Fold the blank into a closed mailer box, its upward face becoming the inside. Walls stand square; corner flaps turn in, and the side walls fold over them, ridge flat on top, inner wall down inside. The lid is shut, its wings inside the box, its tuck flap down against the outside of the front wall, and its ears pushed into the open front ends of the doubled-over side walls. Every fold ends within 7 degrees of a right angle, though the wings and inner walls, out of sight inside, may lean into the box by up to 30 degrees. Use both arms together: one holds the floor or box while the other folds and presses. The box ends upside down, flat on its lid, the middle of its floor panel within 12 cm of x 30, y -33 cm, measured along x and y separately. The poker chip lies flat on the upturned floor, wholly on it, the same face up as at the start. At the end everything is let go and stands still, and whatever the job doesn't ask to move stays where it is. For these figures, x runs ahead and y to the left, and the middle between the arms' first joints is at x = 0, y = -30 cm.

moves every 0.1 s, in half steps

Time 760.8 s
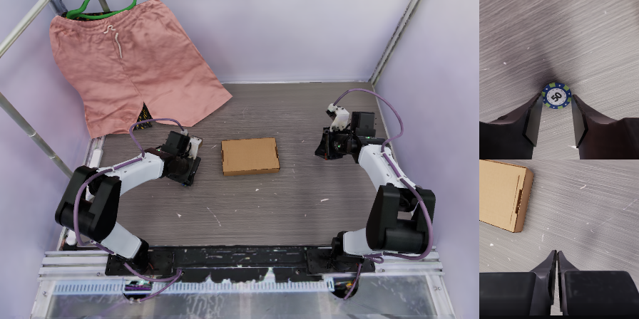C561 R567710381458569559590527533000 L457730366516591539592501461039

L507474513506500497500
L500492502
L499502496
L500504498
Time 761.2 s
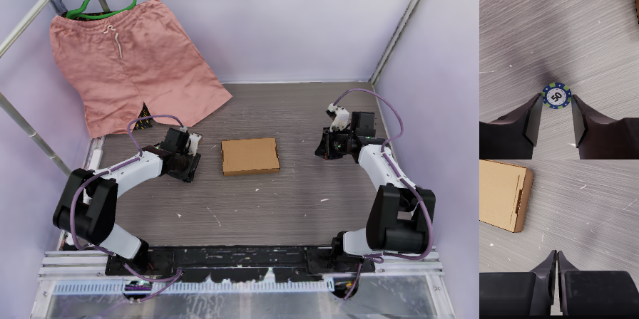C561 R567710381458569559590527533000 L458727367516590540592501461039

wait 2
L509490504500502500500
L518476509500504500500
L540450517500510500500
L558430523500514500500
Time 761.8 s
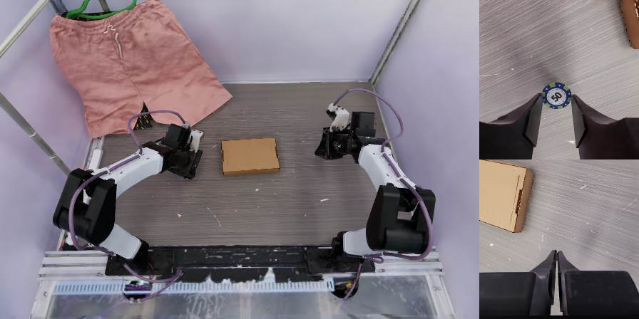C561 R567710381458569559590527533000 L461722369518589542591501459039

L572438523498516500500
L573462520494516503500
L554496506489512506500
L556514505487512507500
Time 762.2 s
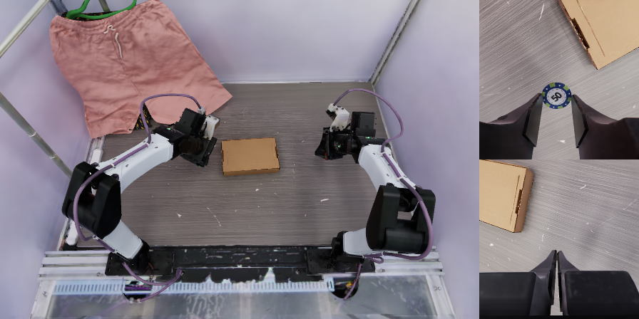C561 R567710381458569559590527533000 L473713375523588542587501451039

L562516512491510506500
L576512524494512503500
L585510530496512501500
L585510530496512501500
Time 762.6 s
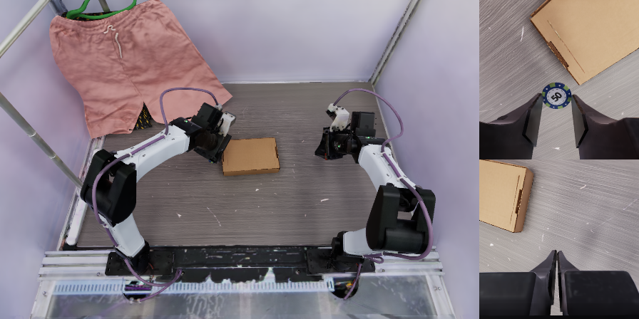C561 R567710381458569559590527533000 L484713379525589539583501444039

L585512530494510501500
L585512530494512503500
L585514528494512503500
L576516522494510503500
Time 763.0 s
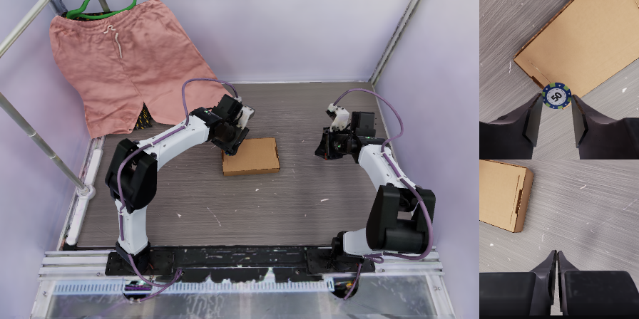C561 R567710381458569559590527533000 L498712386528589537579501439039

L571520519494510503500
L567524517493510504500
L549524511494508503500
L540538504494506503500
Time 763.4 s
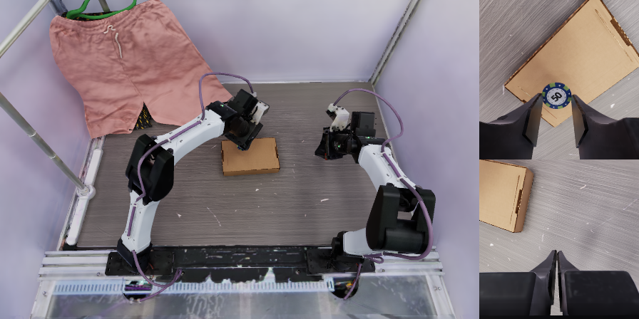C561 R567710381458569559590527533000 L508713390529589536576501436039

L530548498493506505500
L533548502494506503500
L527540503496504503500
L518538498
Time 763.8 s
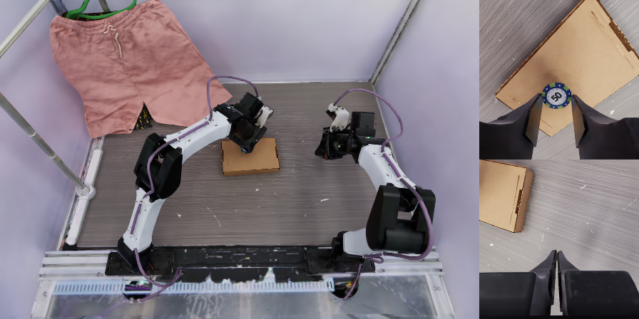C561 R567710381458569559590527533000 L510718390528590534575501434039

L516532501
L517532503
L515538503
L515542501
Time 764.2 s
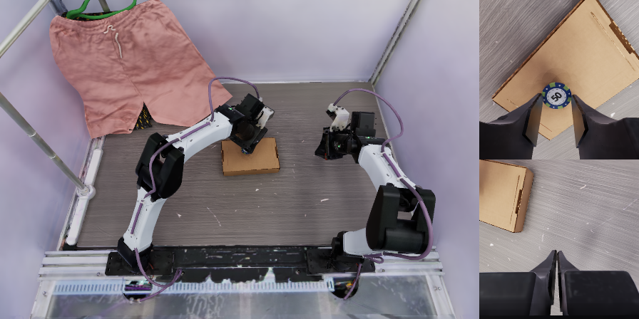C561 R567710381458569559590527533000 L511719391528590534575501434039

L512540500
L509544496
L507550493
L504552491494502503500
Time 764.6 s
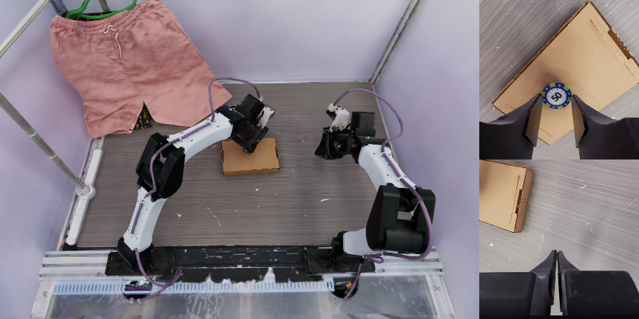C561 R567710381458569559590527533000 L512720392529589535575501434039

L502548489494502503500
L502542489494502503500
L502538489494502503500
L502538489494502503500
L502538489
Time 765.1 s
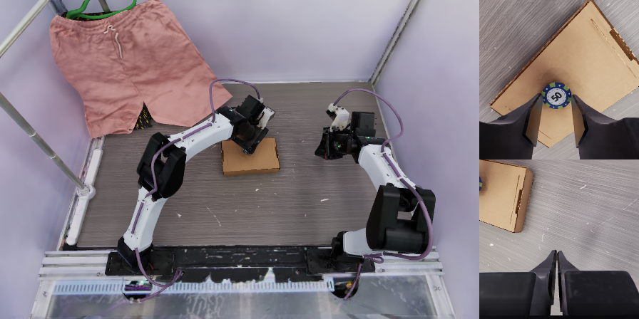C561 R567710381458569559590527533000 L512722392529589535575501434039

L502536489
L502526491
L503510495
L504504497
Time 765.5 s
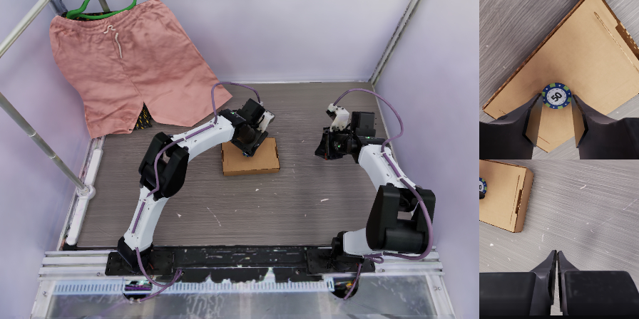C561 R567710381458569559590527533000 L512725391528590533575501434039

L504504497
L504502497500502498514
L504498497500502500509
L504478497500502500507
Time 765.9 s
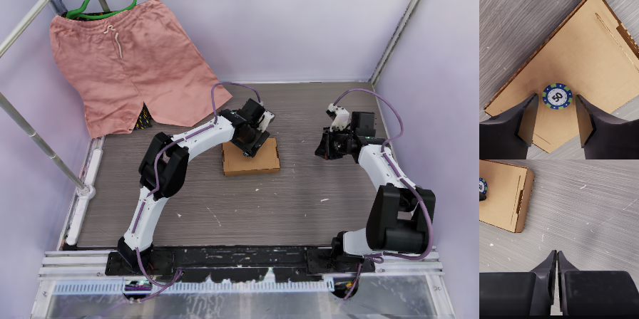C561 R567710381458569559590527533000 L512725391528590534575502434049

L501458494
L495438493500500500500
L489418494502498498500
L463416489507490495500
